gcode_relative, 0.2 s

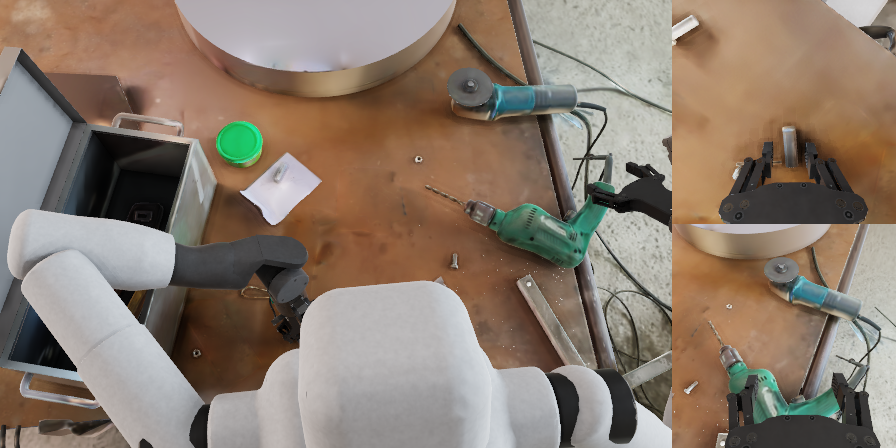R 359 -431 253, 74 31 -59, 40 -92 2, 72. L 203 98 18, -15 -9 -98, -53 85 0, 32. Camera -38 47 1151, 37 -2 -93, -9 -100 -1

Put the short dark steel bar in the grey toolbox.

T2 G91 G1 X0.4 Y0.4 Z-2.5 A-0.1 B-0.1 C-0.2 S23.2
